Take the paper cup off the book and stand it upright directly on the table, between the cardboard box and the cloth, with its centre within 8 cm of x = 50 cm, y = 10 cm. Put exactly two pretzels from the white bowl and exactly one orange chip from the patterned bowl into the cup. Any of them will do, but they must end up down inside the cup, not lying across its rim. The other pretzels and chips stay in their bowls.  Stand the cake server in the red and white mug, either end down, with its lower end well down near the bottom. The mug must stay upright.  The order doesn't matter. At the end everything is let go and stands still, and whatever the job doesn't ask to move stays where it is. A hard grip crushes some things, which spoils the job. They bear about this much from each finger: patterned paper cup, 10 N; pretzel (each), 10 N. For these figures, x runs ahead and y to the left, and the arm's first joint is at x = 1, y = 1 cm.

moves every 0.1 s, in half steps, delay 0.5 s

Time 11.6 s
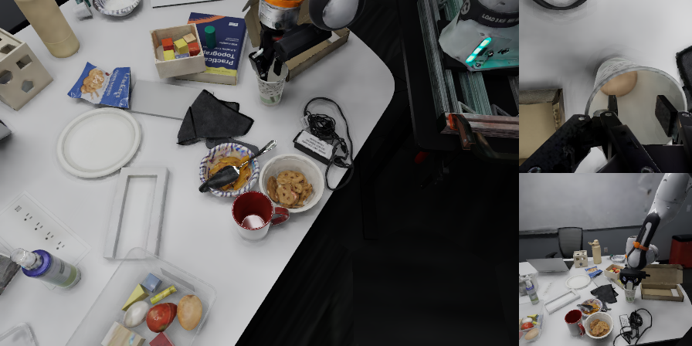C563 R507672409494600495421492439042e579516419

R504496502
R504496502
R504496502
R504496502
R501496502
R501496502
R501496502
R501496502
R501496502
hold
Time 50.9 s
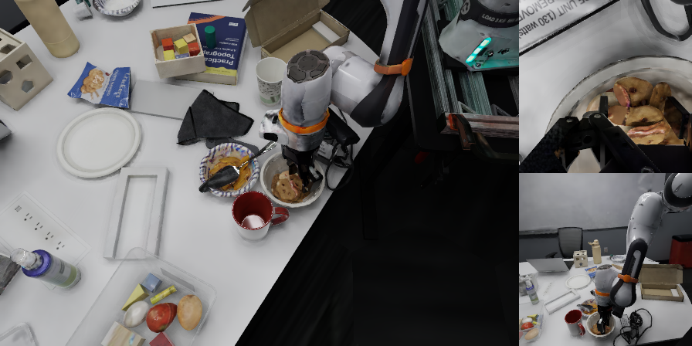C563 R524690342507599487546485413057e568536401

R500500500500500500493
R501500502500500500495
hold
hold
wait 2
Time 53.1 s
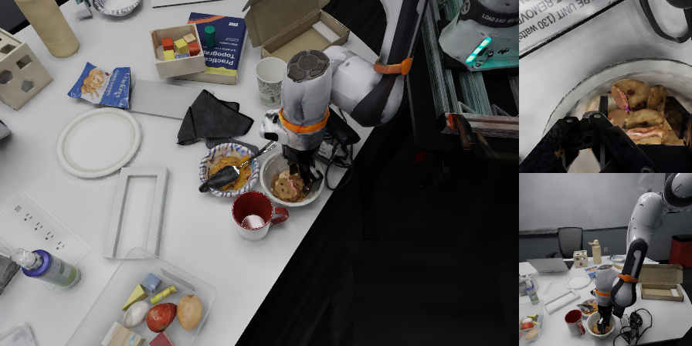C563 R524690342507599487546485412057e568535401

R478468480515454511500
R479476481511466509500
R477478482511468509500
R474478485512466511500
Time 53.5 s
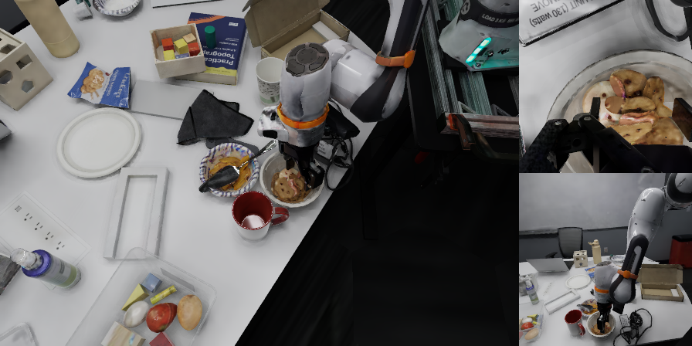C563 R523686342507599488554486417070e569533402

R474478488513468510500
R473478486513470510500
R471478488512472511500
R474480491511480509500
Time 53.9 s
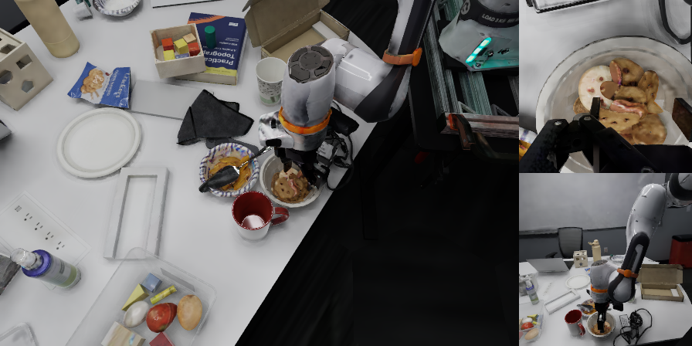C563 R523683340506600492570491429070e570532401

R476484494509488508500
R479484497508492506500
R481484496508494506500
R481484496508496506500
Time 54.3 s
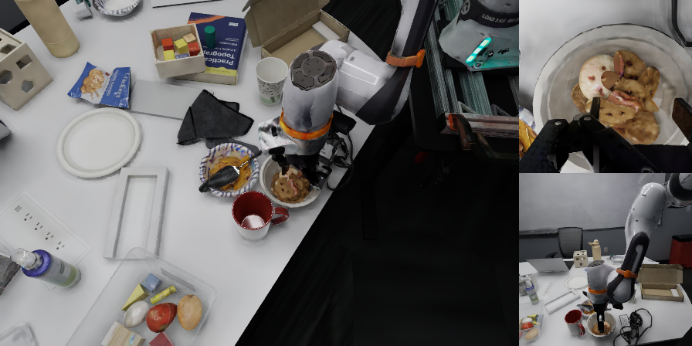C563 R522682338504600496581495441070e571532399

R481484496507496505500
R485486494507498505500
R489488496
R496494498
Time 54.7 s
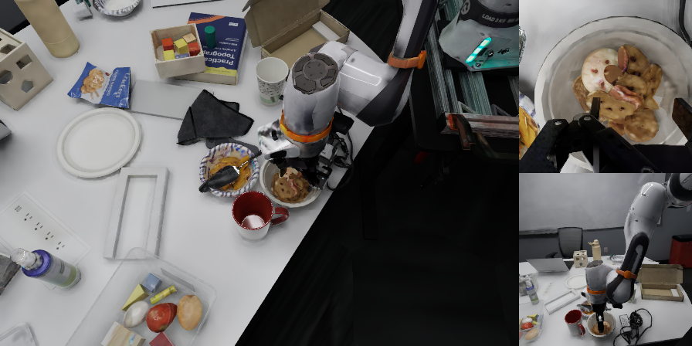C563 R521682338503600497583496445070e571532398

hold
hold
R503502503
hold
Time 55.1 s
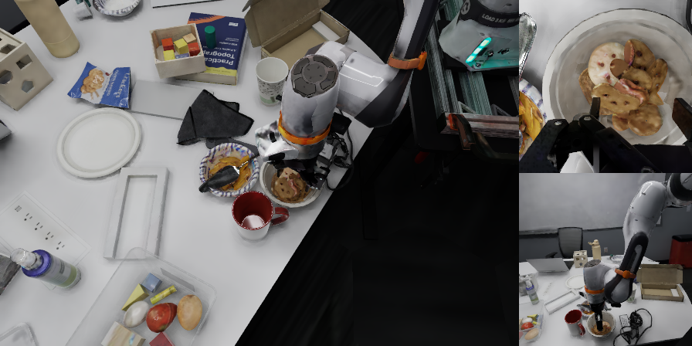C563 R519680337501600500585499447070e572531397

hold
hold
hold
hold
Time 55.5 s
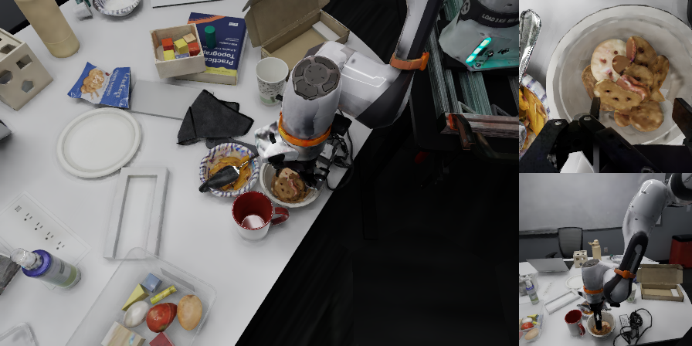C563 R518680337500600501584500446070e572531397

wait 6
R496500498497512500500
R492500496497522500500
R488500495497536500500
R482500494497546500500
R479500491498552501500
R477500488498554501500
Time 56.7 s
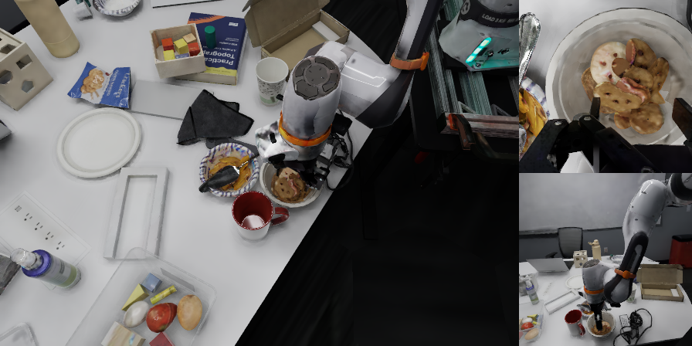C563 R519680338500600501583500445070e572531397

R477500485498554501500
R476500484498554501500
R477500485498548501500
R480502486498542501500
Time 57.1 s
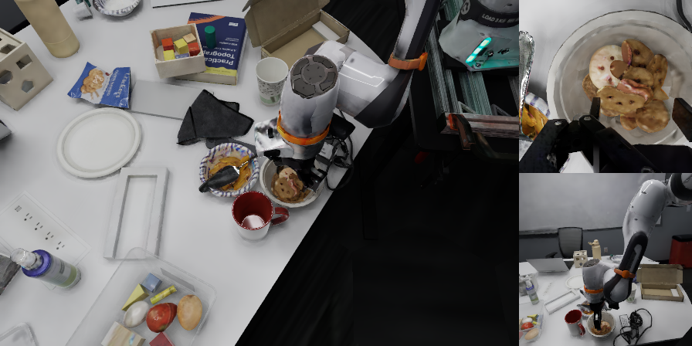C563 R518680338501600501573500432070e572531397

R484504487498528501500
R488504489500516500500
R491504489500508500500
R491504489
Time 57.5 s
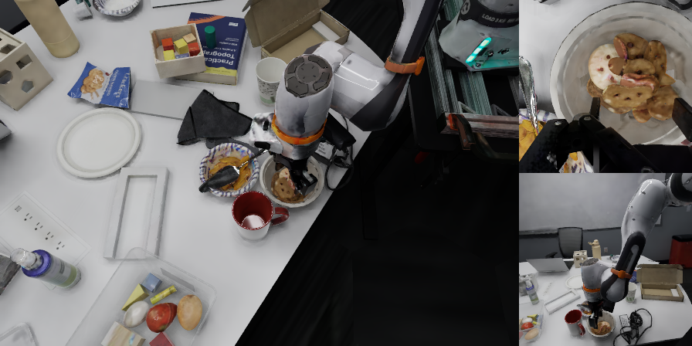C563 R516680338501600500552500415070e573531395

R492506491
R492506491
R494506492
R496506493
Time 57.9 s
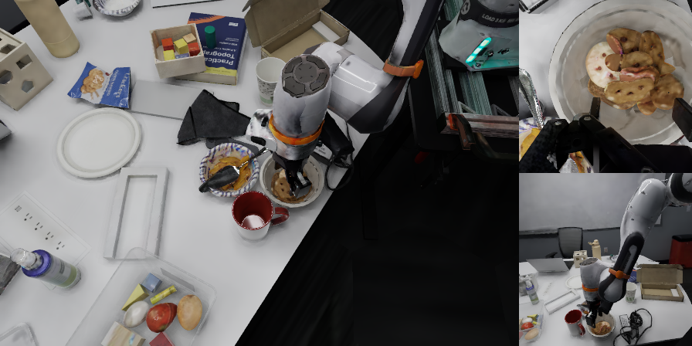C563 R515679338500600500541500409070e574531393

R497508497
R500506500
R500504503
hold
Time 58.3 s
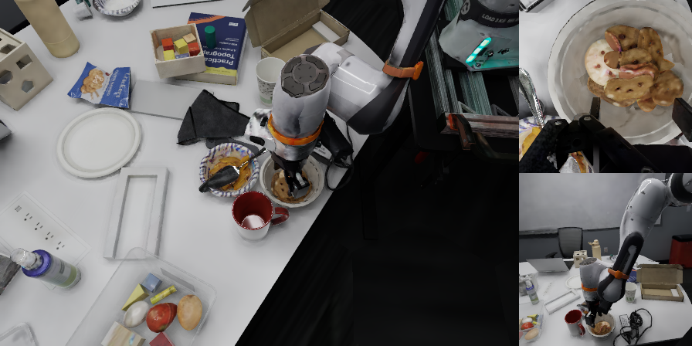C563 R514679337500600500539500408070e574531393

hold
hold
hold
hold
